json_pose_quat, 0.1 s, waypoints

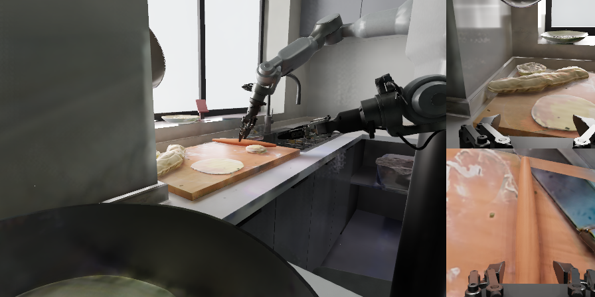R 641 -243 56, 34 -4 -94, -12 -99 0, 60. L 413 218 157, 95 -12 -28, -13 -99 -1, 89. Camera 361 830 253, 32 -92 -22, -94 -33 0
{"right": {"position": [0.641, -0.243, 0.056], "rotation": [0.010, 0.983, -0.061, 0.175], "gripper": 0.060}, "left": {"position": [0.413, 0.218, 0.157], "rotation": [0.036, 0.797, -0.055, 0.601], "gripper": 0.089}}

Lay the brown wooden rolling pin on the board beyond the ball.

{"right": {"position": [0.642, -0.243, 0.043], "rotation": [0.012, 0.983, -0.064, 0.173], "gripper": 0.020}}
